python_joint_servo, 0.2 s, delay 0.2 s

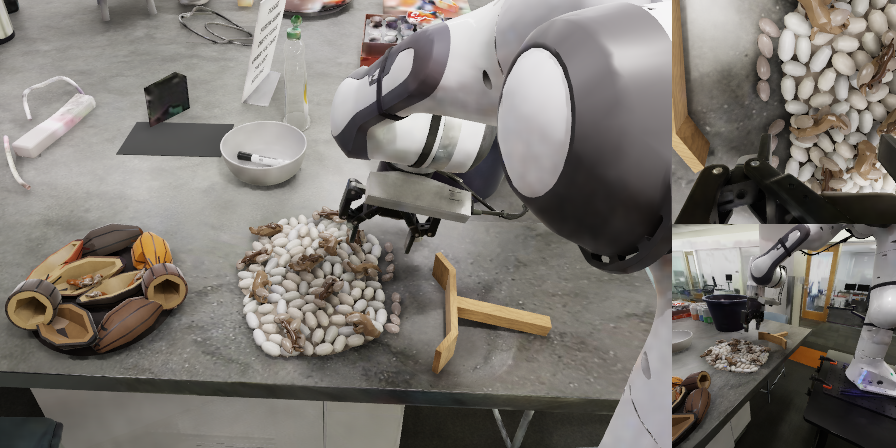R joints -6 9 15 -125 12 136 3, 551 125 101, 1 20 -98, 6 98 20, 82. Camera -124 199 717, 76 -1 -65, 0 -100 1
arm.servo_j([-0.097, 0.161, 0.265, -2.180, 0.210, 2.379, 0.052])
arm.gripper.move(0.082)

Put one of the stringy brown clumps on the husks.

arm.servo_j([-0.090, 0.215, 0.269, -2.174, 0.238, 2.438, 0.087])
